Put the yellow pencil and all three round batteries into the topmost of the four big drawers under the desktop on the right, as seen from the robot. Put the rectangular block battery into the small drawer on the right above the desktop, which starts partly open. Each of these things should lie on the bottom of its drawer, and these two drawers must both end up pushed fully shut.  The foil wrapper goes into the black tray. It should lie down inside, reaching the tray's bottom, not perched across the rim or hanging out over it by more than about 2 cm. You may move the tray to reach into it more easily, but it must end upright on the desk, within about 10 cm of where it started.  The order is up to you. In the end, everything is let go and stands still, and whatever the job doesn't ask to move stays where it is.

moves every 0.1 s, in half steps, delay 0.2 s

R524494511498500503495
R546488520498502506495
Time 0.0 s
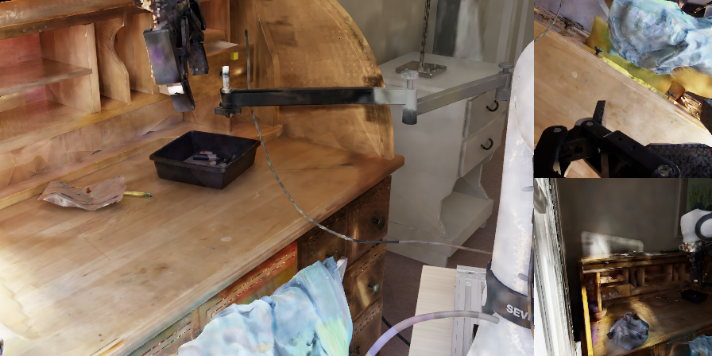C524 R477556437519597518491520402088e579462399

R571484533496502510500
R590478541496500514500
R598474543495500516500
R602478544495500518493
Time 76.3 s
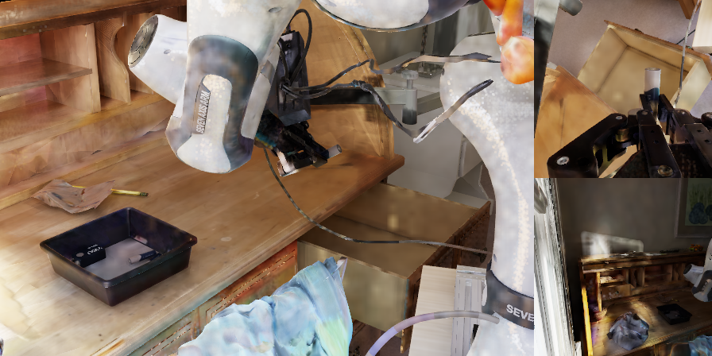C524 R524595488565558549510557419013e518494362

R556524538517490496490
R565532546517490496490
R554524539514492497490
R555528540514494497490
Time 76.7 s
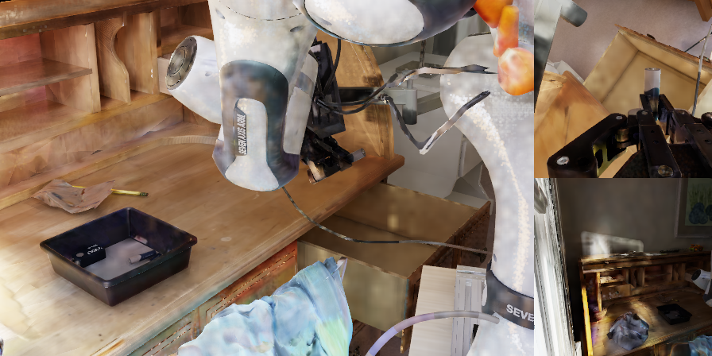C524 R533599492563555555515561422013e516497362

R554532542514494500490
R561540546513494501490
R549532538512496500490
R551536539511498505490
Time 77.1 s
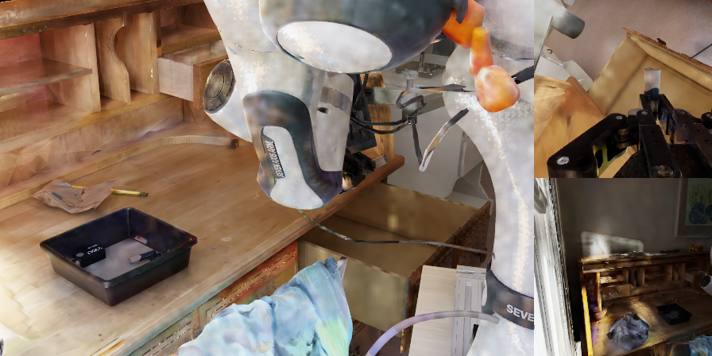C524 R541603496562553559517563425013e511502364

R550542541510498506490
R556552545511500509490
R546542536507500507490
R547548537507504512490
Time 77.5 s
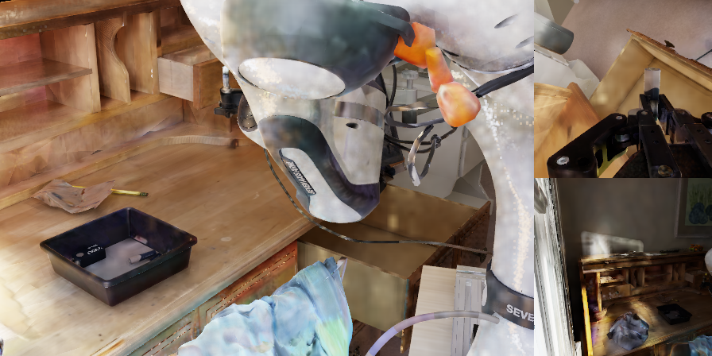C524 R550608501559552562517567427013e504508370

R546554539506506516490
R548564540504508519490
R551572542502512527490
R548580544500518533490
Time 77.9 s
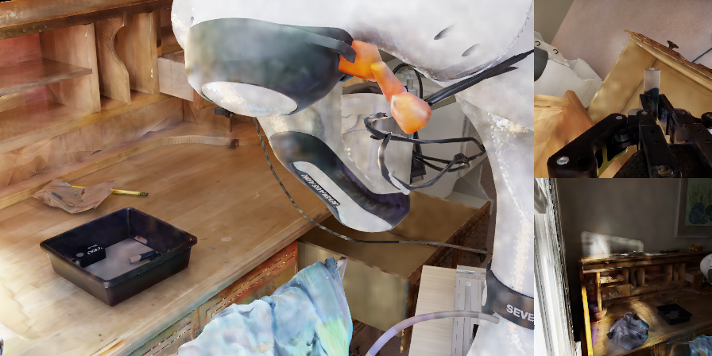C524 R559615507557554562511569429013e497514385

R537588547498522541490
R527596548493524548490
R510578537493520541490
R495584535488516542490
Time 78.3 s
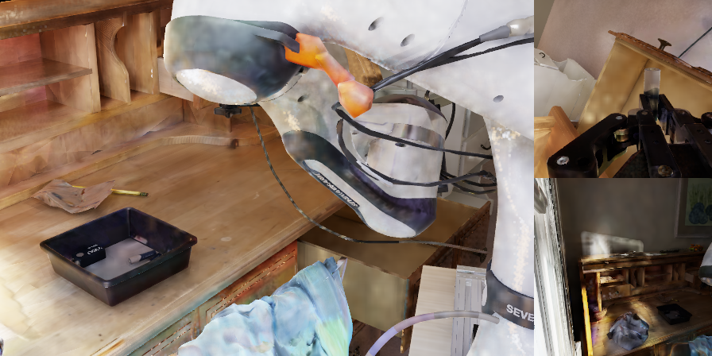C524 R567624512554561558497570429013e494516402

R478590531484512544490
R469580523484510540490
R459582524481504538490
R448584526476496534490
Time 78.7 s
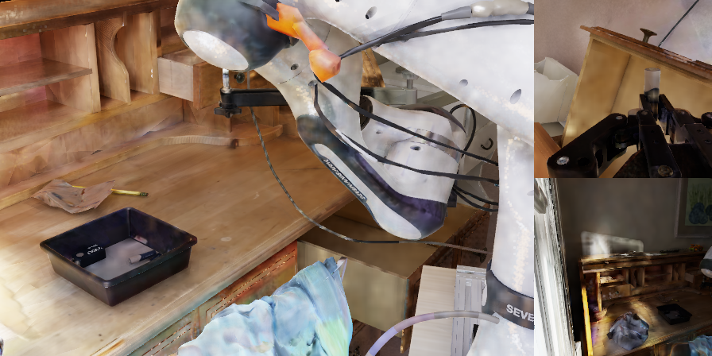C524 R571636516547572551483564425014e498515424

R447568521479494529490
R438568522477486525490
R431566523473480523490
R433558519474480519490
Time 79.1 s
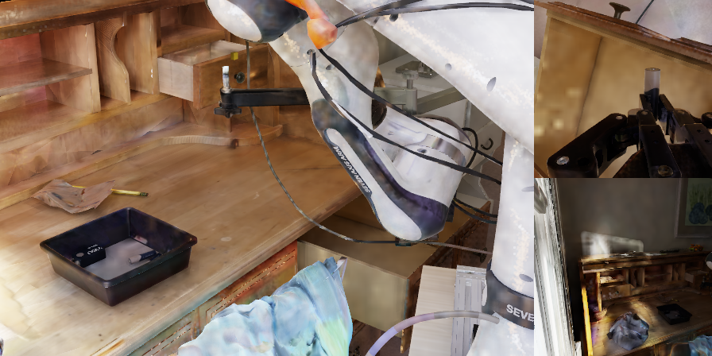C524 R567647517538581545478555419014e505513440

R438560522477480518490
R448556526479480515490
R457544523484484511490
R472540525488490507490
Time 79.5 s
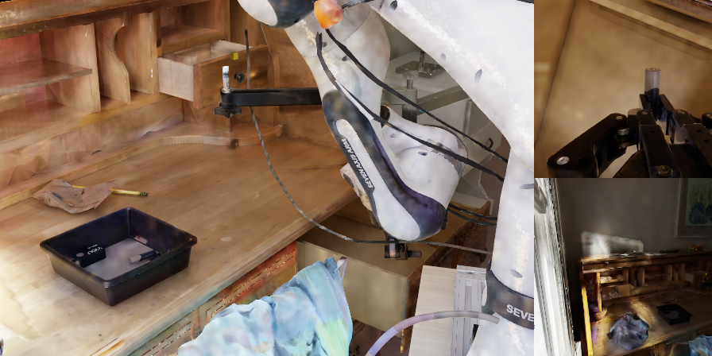C524 R560657519527588538483543412014e512513450

R484538525492494505490
R490540522493496503490
R494534517494496501490
R496534517
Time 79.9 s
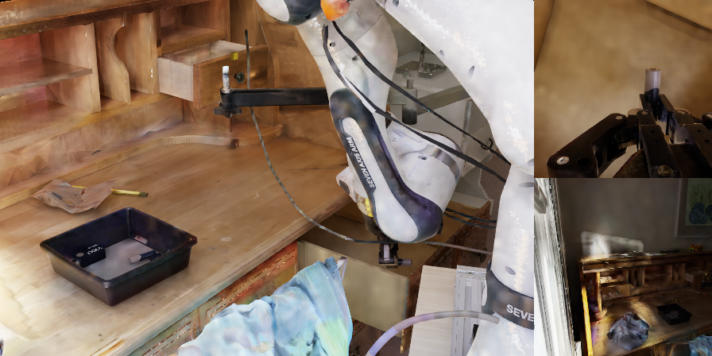C524 R558662521523590536484540410014e517515456

R496530517
R494528517
R494528517
R495528518
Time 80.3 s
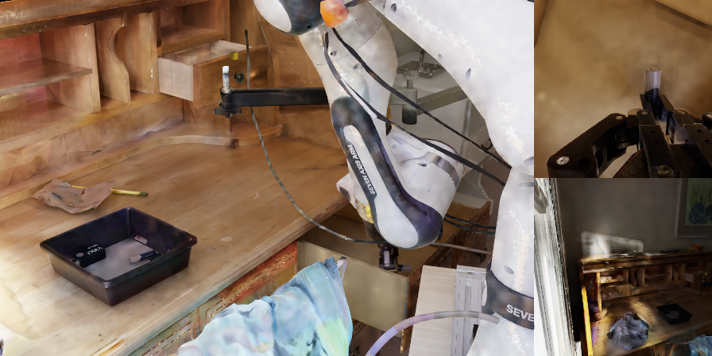C524 R559666522524590535486539409014e517518458

R496528517
R495524516
R492518512
R491512511
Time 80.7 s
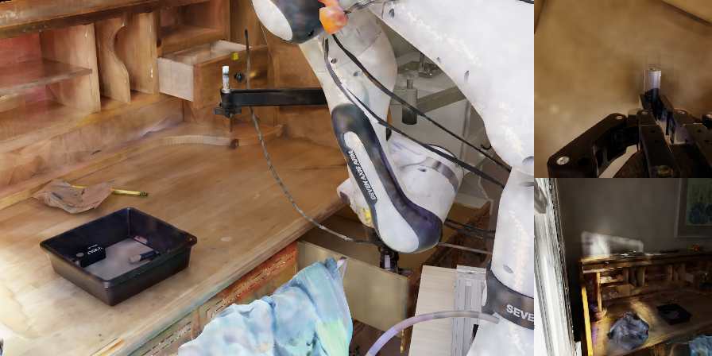C524 R559668523524590535486539409014e517520459

R489508510
R489506510
R489506510
R491506506
